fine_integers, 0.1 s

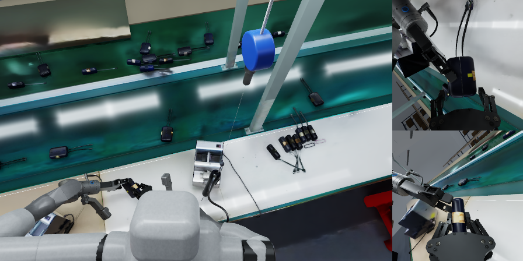R 276 218 110, 42 91 -2, 71 -34 -62, 28. L 283 261 125, 32 -61 -72, -20 70 -68, 72. Camera -35 -43 1296, 46 0 -89, 4 -100 2
27625,21840,11021,-16412,-3929,-10211,2758,28346,26128,12497,-4504,26800,-10332,7152

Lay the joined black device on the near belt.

27644,21830,10916,-16565,-4426,-10536,1170,27824,26015,11852,-4494,26656,-10485,7200
